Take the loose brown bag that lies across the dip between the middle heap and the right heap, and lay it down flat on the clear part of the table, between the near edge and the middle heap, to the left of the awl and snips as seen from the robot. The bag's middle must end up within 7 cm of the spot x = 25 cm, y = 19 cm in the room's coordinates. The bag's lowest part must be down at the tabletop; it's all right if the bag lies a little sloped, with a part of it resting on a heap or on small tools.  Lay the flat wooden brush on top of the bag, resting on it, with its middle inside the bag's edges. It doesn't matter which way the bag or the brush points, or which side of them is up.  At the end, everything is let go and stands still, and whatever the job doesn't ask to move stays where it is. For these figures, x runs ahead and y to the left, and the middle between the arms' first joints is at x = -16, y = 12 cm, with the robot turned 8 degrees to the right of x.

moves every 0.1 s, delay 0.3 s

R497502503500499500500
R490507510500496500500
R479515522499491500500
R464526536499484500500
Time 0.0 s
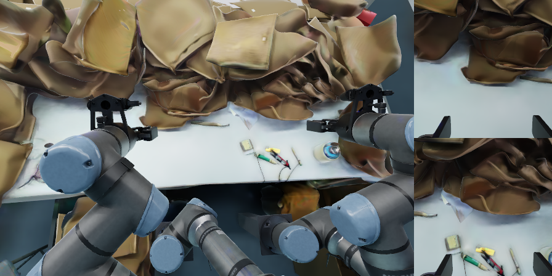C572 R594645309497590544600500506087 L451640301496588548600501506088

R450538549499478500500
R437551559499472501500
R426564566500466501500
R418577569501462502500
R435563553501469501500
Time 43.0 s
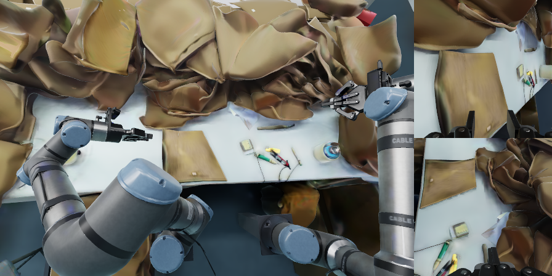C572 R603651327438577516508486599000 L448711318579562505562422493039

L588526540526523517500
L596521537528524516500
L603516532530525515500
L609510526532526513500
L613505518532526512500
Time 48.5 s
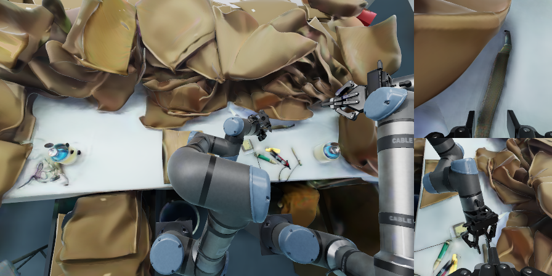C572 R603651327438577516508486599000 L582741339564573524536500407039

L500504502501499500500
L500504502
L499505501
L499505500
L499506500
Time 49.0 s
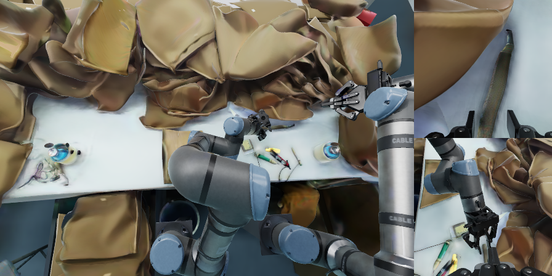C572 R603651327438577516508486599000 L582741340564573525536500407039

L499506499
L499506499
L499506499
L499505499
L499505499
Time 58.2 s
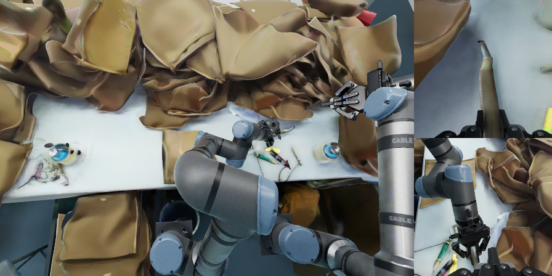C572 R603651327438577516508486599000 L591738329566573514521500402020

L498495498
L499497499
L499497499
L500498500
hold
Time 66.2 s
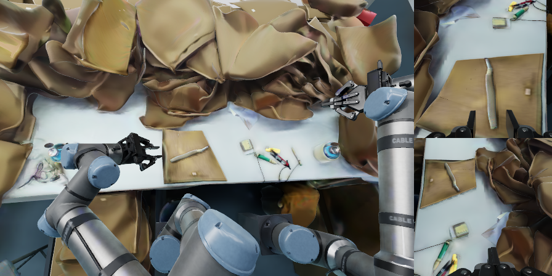C572 R603651327438577516508486599000 L457702298565573521531499405037

hold
hold
hold
hold
R500500500500500501540
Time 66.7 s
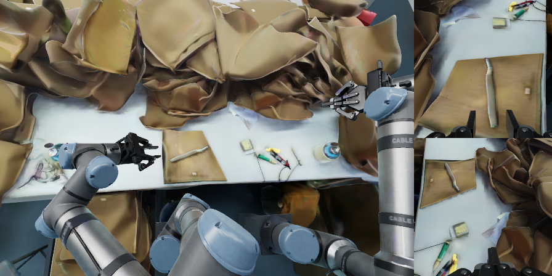C572 R603651327438577516508486599000 L457701298565573521531500405037

R500500500500500501540
R500500500500500501540
R500500500500500500540
R500501500500500500540
R500501500500500500540
R500501500500500500540
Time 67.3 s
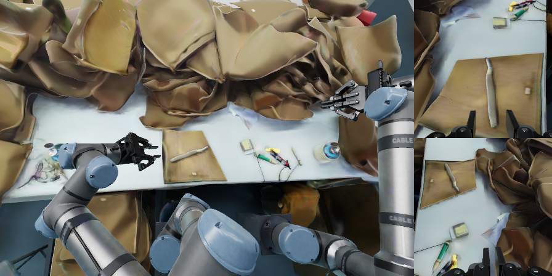C572 R603650327438577516508486599026 L457701298565573521531500405037

R500500500500500500540
R500500500500500500540
R500500500500500500527
R500500500500500500513
R500500500500500500507
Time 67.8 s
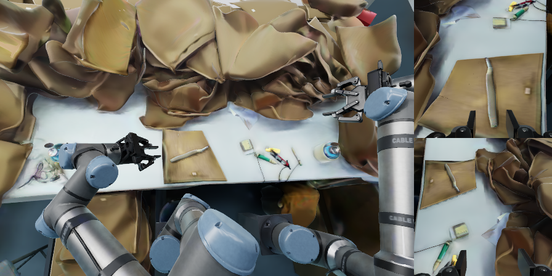C572 R603651326438577516508486599074 L457701298565573521531500405037

hold
hold
hold
hold
hold
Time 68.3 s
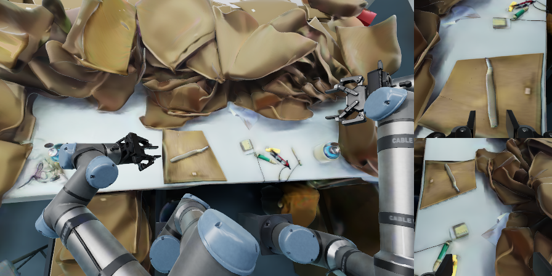C572 R603651326438577516508486599087 L457701298565573521531500405037

hold
hold
hold
hold
hold
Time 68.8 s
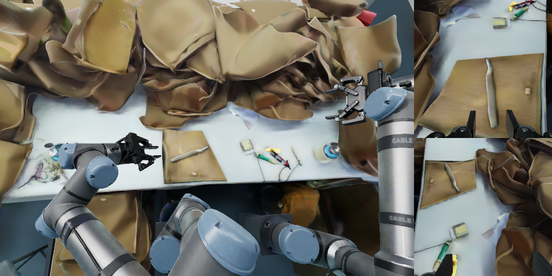C572 R603651326438577516508486599087 L457701298565573521531500405037

hold
hold
hold
hold
hold
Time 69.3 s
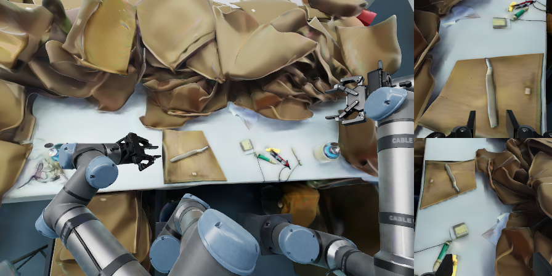C572 R603651326438577516508486599087 L457701298565573521531500405037

done
